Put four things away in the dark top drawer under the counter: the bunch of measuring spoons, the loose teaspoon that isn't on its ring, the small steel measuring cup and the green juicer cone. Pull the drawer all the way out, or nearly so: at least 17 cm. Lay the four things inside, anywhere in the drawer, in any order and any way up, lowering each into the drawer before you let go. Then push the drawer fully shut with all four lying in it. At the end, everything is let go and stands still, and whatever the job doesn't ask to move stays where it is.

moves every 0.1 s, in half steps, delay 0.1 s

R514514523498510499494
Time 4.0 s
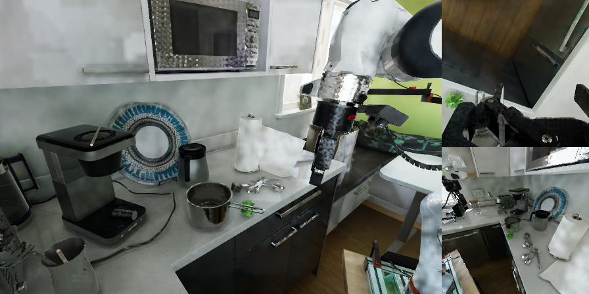C521 R551563354484598491459485410087e673517321

R525526547496522499494
R538538568496532499495
R546542581496536499495
R550544584498538499495
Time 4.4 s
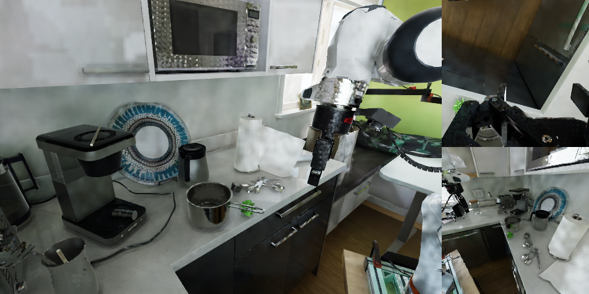C521 R554567360484598489451483415081e673518320

R550544582498540499500
R549544580498540499494
R549544580498540499494
R549544580500540500500
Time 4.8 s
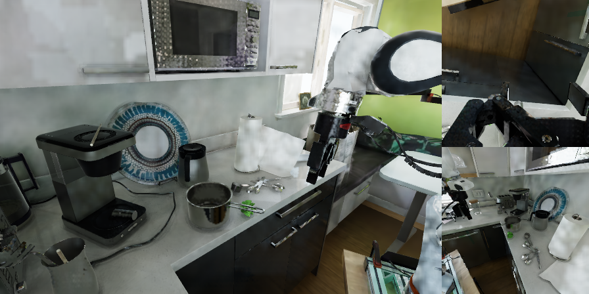C521 R561574373483598489434481427070e673519316

R548544582500540500495
R548544582499540498495
R549544580499538498500
R548544582499538498495
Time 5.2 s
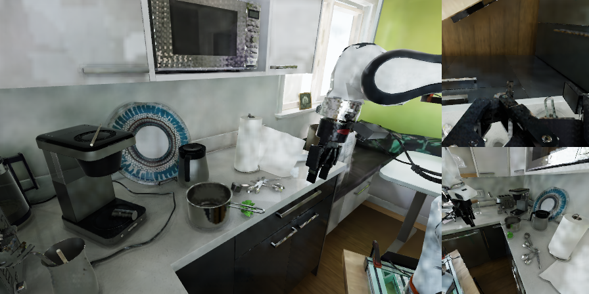C521 R567580383482598490423480440065e671519313

R548546584497538497495
R548546584497540497500
R547548585497540495494
R547548585497540495494
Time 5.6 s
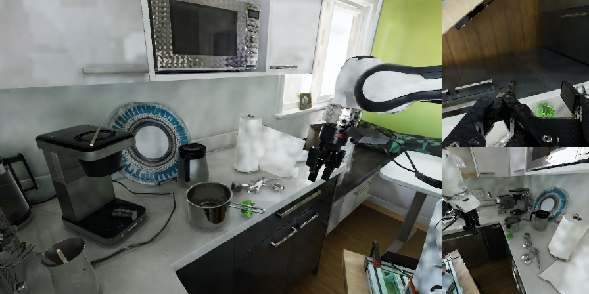C521 R573586394480598492413479456059e668517312

R546546583495538494495
R548546584495538494495
R547546585495538494495
R549546586495538494500
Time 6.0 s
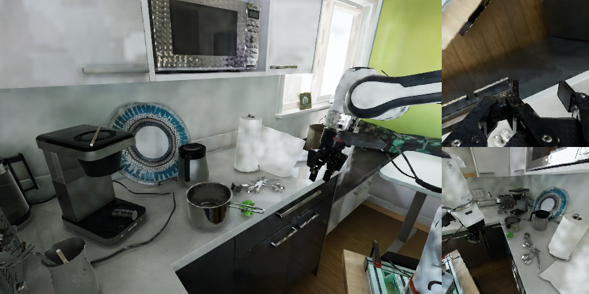C521 R580593406480598492406478474051e663514313

R549546586495540494494
R549544588495540494494
R549542588496538493500
R550540590494538492495
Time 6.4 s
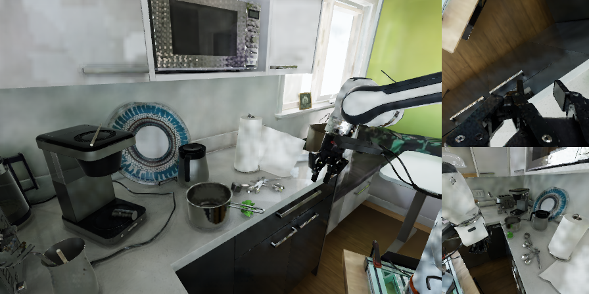C521 R586600417479597494403478493042e657510318

R549540592494538492495
R549540594494538492500
R549544592494540494494
R548546590494540494494
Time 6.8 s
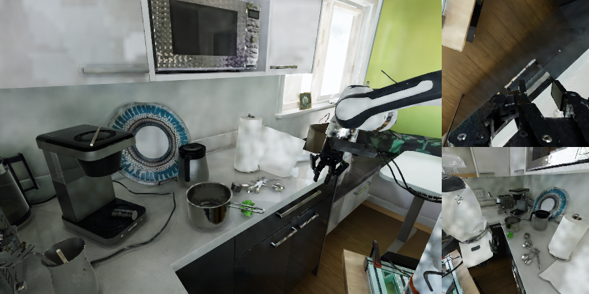C521 R593607428479598495403480511037e650507325

R546546589493540496500
R543550586498540501500
R541552586502540507500
R539552579503538509500
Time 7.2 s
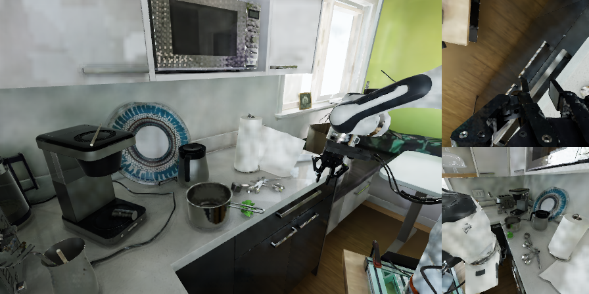C521 R600614440479598498406481529031e644504334

R541552573511536518500
R539552570520534525500
R541558565526532531500
R541564556530530532500
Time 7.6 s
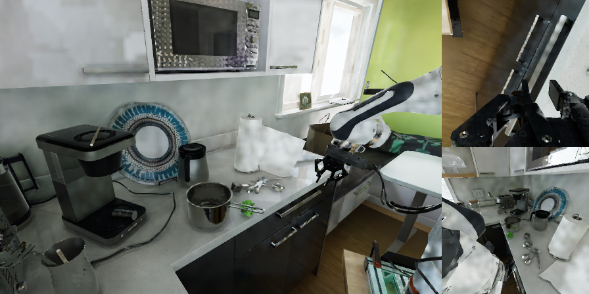C521 R606622452470595509416470545031e641504342

R541566552532528533500
R536564546529524528500
R531550537524518518500
R531548537523516515500
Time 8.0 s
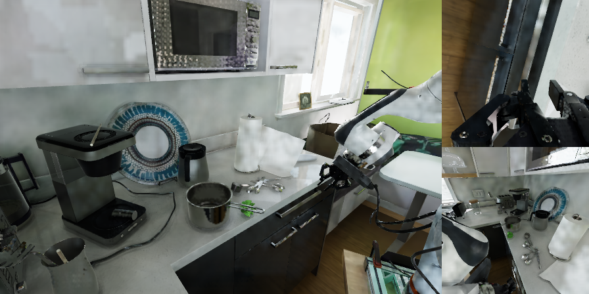C521 R611632459455584530433446552031e639504349

R523534534518514510500
R528538544521516513500
R523526542518512510500
R527532550521514513500
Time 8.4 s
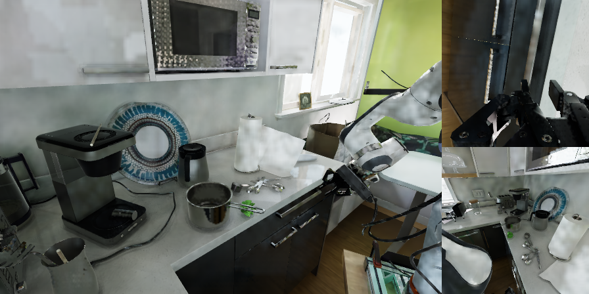C521 R614637461452578540442438553031e634505355

R528536552523514513500
R530538553524514516500
R529530542519510508500
R530528540515508505500
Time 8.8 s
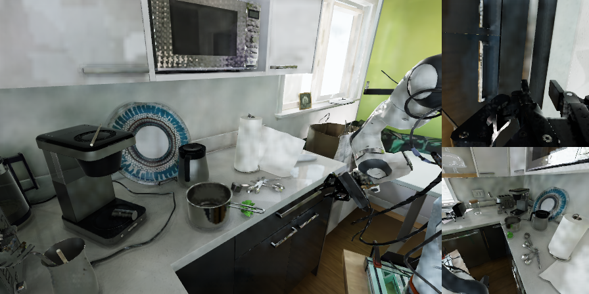C521 R617642466449569551453428551031e625507363

R524520539515508507500
R521516536514508508500
R520516531515508507500
R517516528513506506500
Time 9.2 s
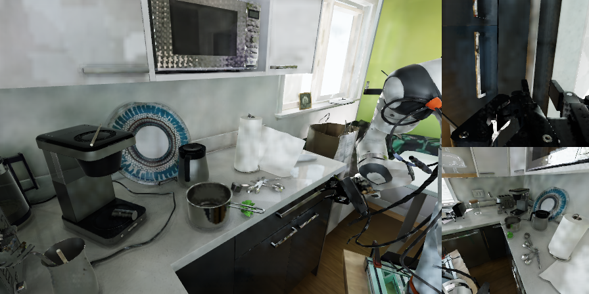C521 R620646469449564558459423549031e617511370

R513514527511506505500
R513514527511506505500
R511512526511504505500
R510508522510504503500
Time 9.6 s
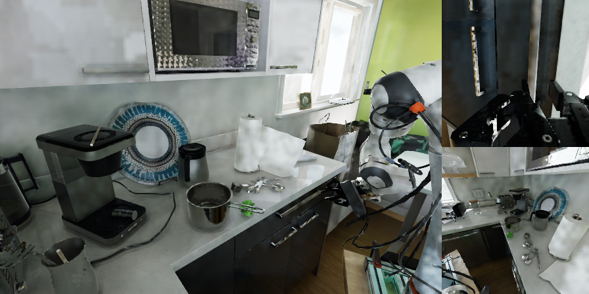C521 R621648471449560562464420548031e614513374

R509504519508502502500
R505500518508500500500
R503496518506500500500
R504496516506500500500
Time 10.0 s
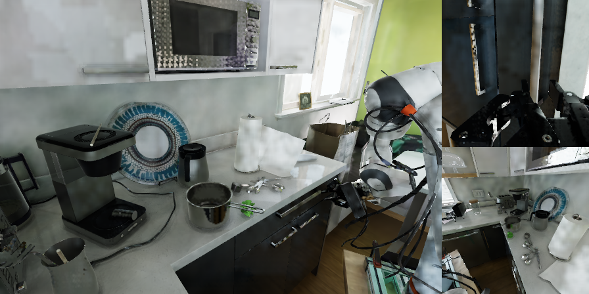C521 R622649472449559563465420548031e613515376

R502496513506500500500
R503496511
R502498507
hold
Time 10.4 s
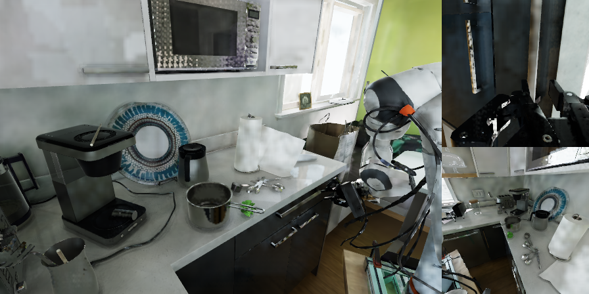C521 R622649474449558564465418546031e613515377

hold
hold
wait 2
R486518519
R470536537
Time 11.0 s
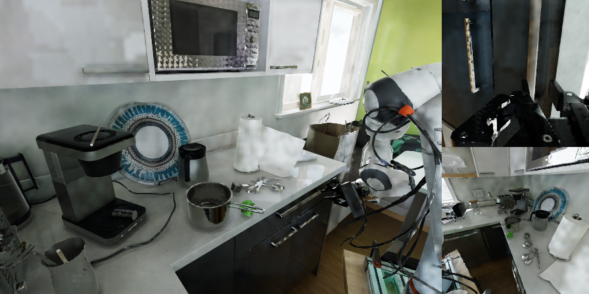C521 R622649474449557564465418545031e612516378

R459554552
R465554546
R477548535
R484538531
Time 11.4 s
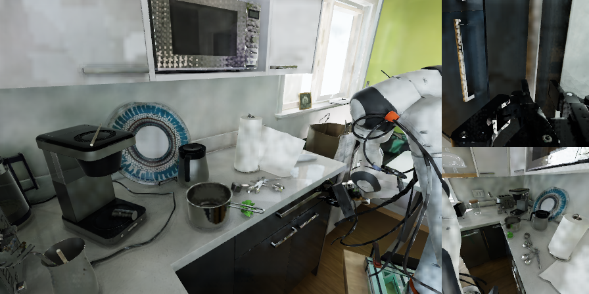C521 R616654480449556565465417544031e607520383

R487528529
R492516525497502503495
R495510515497502503495
R501504509497504503495
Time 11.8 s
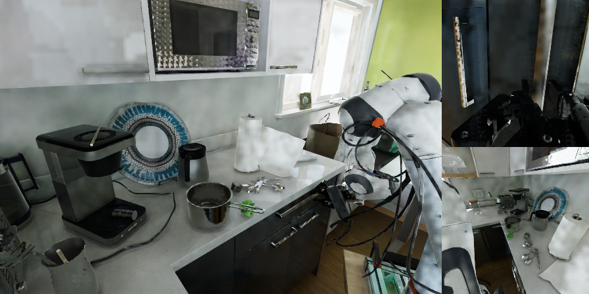C521 R614658483449557564463418543028e603525387

R503500505497504503500
R501498504496504505500
R499496504496502505500
hold
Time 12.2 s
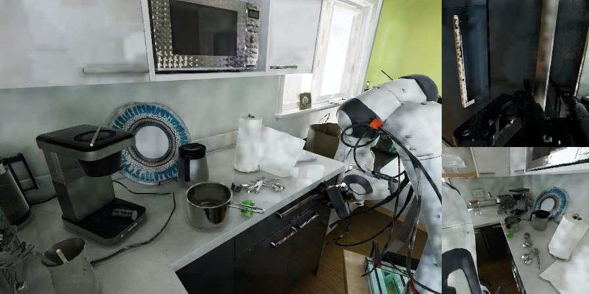C521 R614659484449557565464418544026e603526387

hold
hold
hold
R499502496
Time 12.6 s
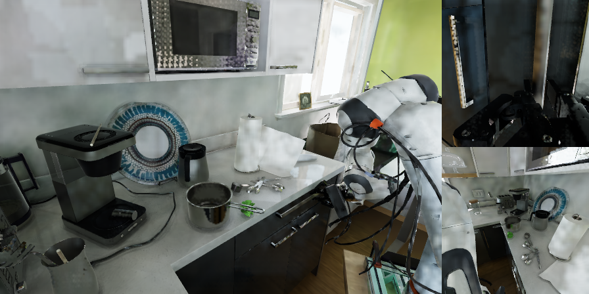C521 R614658485449557565465418545026e603526387

R499502496
hold
hold
hold
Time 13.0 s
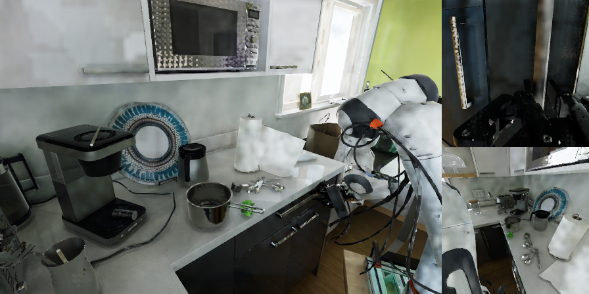C521 R614658484449557564465418545026e603526387

hold
hold
hold
hold
R500500500500500500474
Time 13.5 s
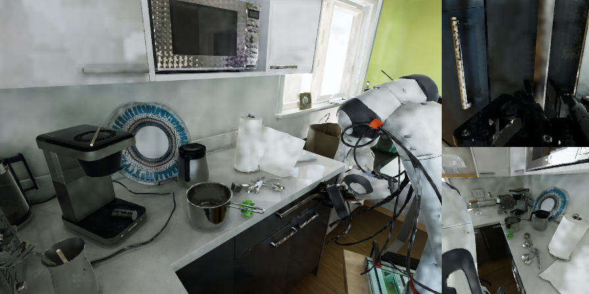C521 R614659484449557564465418545026e603526387

R500500500500500500474
R500500500500500500477
R500500500501500498484
R500500500501500498484
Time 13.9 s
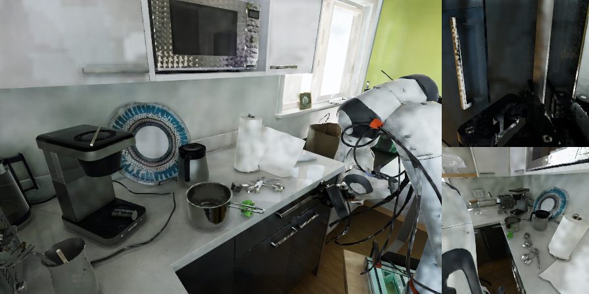C521 R614658484449557564465418545016e603526387

R500500500501500498484
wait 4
R510500488
R520500477
R537500453497500497490
R558502428495500494490
R572502407494502494490
R585502394492502491490
R589502387492502491490
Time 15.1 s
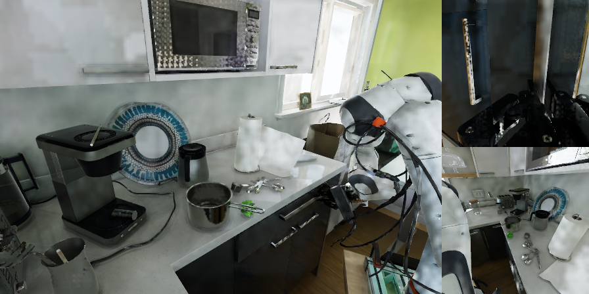C521 R618658479449559562464419547016e605524386

R589502387492502491490
R586502390492502491490
R585502394493504489490
R578502400493504489490
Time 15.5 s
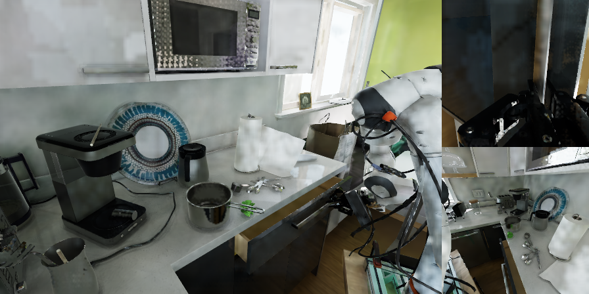C521 R628659466450563560461422550016e610519383

R562502421494504492490
R555502429494502492490
R548502439496502493490
R544502444496502493490
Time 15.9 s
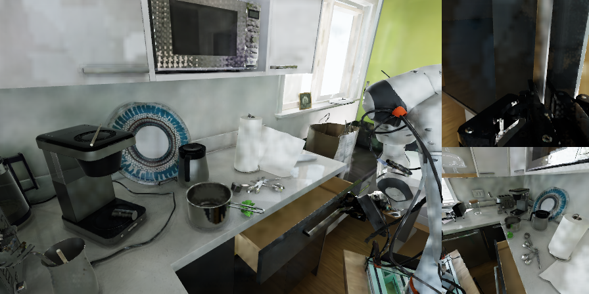C521 R635659457452566558460425552016e615516379

R541502448496502493490
R537502453498502493490
R534502456497502495490
R531502459497502495490
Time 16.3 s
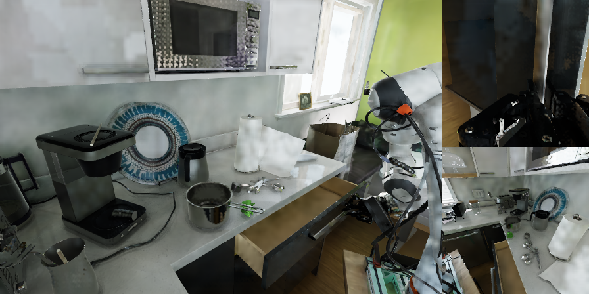C521 R639659453453567557459426553016e617515378

R531502461497502495490
R531502461497502495490
R530502463497502495490
R527502466
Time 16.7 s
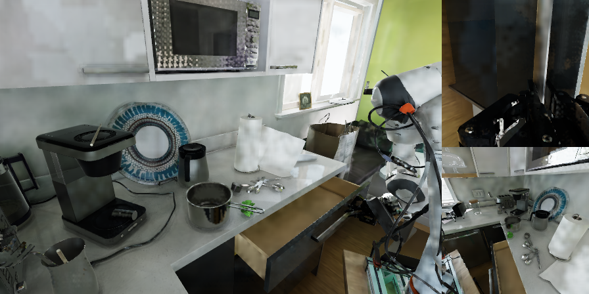C521 R641659450453568556458427554016e619514377

R523502472
R520502475
R518502476
R517502478
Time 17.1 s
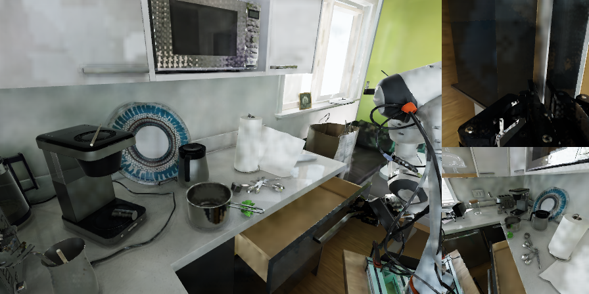C521 R642659449454569556458428555016e620513376

R513502483
R507502490
R503502497
hold
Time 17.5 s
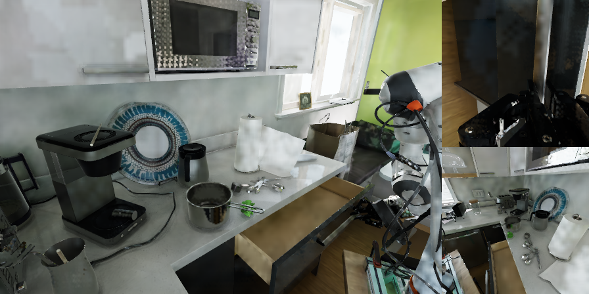C521 R644659446455569556458428555016e622512375

R496502505
R496502505
R496502505
R496502505
R496502505
R496502505
R496502505
R496502505
R496502505500500500514
R496502505500500500514
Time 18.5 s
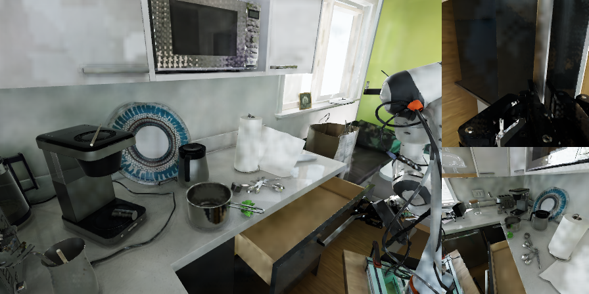C521 R644659446455569556458428555016e622512375

R496502505500500500514
R494500506502498501507
R491496508
R493494510
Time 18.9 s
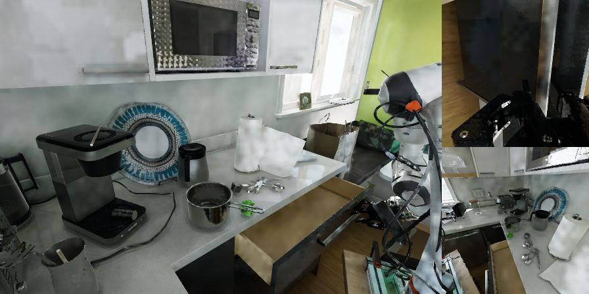C521 R645660445456571555457429556030e622512375

R495492511
R495494509
R496494507
R497496503
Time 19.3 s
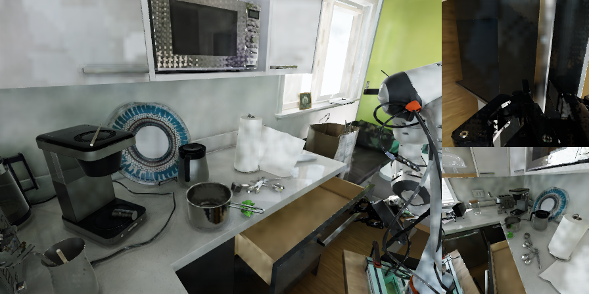C521 R644659446455570556457429555030e621512375

hold
R510460480497500497500
R520422460494500494500
R495384463484494485500
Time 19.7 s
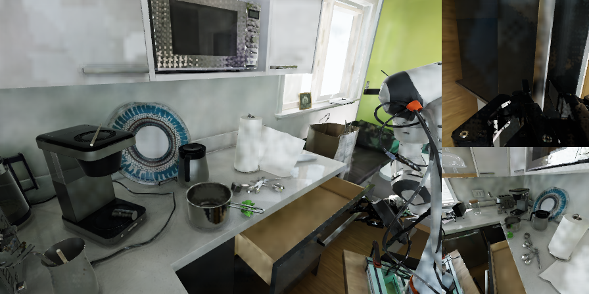C521 R646658445457572554454431555030e624511372

R455354476480492483500e717462206
R445364496492496491500e676482250
R424342523495494484500e593492271
R451370525503498484500
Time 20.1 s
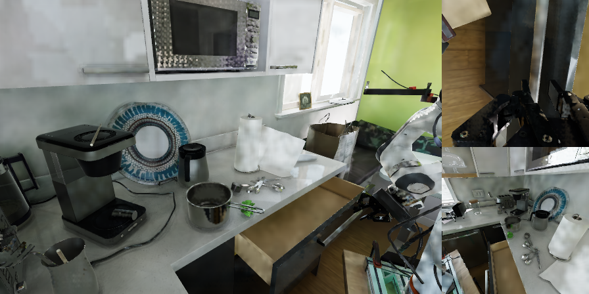C521 R642649440460583539445445562030e641505350

R448386507492498477500e477500361
R441420488490490478506
R431438481491482481506
R423450477495476488500
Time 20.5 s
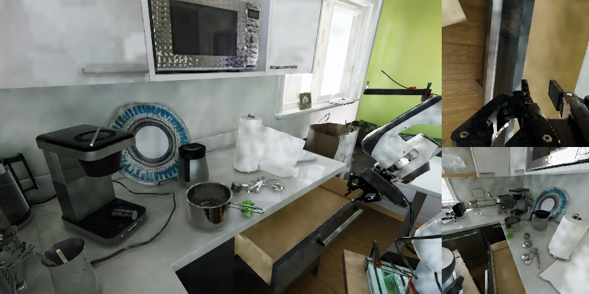C521 R632633443466587535436451559034e643504331

R424464475499474491505
R423470472500474494505
R421476472500472494500
R414476472500472494506
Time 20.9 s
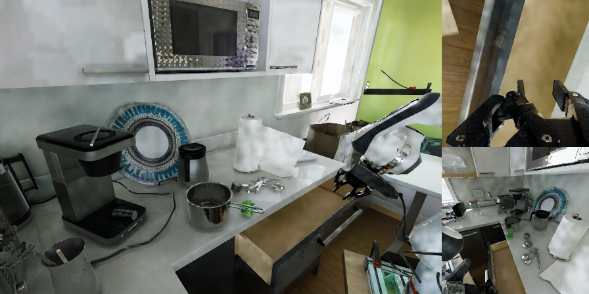C521 R618628440465589528425455549041e640505326

R409476475500472494506
R409476475502472494505
R411476477502472494505
R410476479502470494505
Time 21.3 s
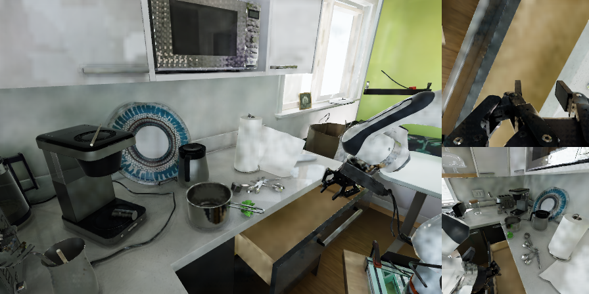C521 R604626437463590522417457536048e640505324

R412474481500470494500
R410472485500470494506
R410472487500470494506
R411474490500472494505
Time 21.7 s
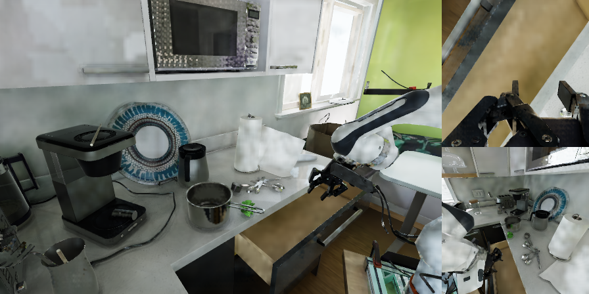C521 R590624432461591516412459521056e640505324

R411478492500470492506
R411480492500470492506
R410482494499470491505
R411484496499470491505
